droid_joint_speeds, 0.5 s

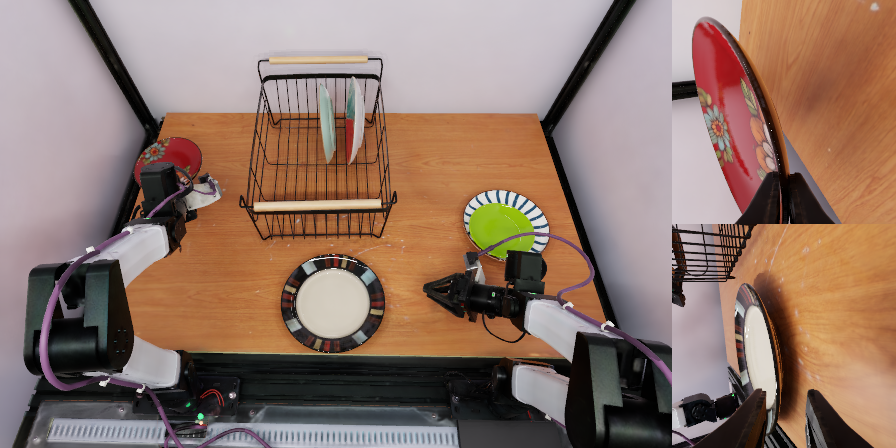R joints -6 69 14 -7 -59 28, 202 -180 60, 33 83 -44, -12 -43 -90, 19. L joints 5 86 43 9 -14 77, 411 380 125, 78 31 -55, -49 -26 -83, 4. Camera -121 2 851, 52 2 -85, 2 -100 -1

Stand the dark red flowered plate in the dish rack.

[-0.39, -0.12, 0.02, -0.14, 0.00, 0.00, 0.78, -0.08, 0.03, 0.56, -0.63, 0.22, -0.46, 1.00]
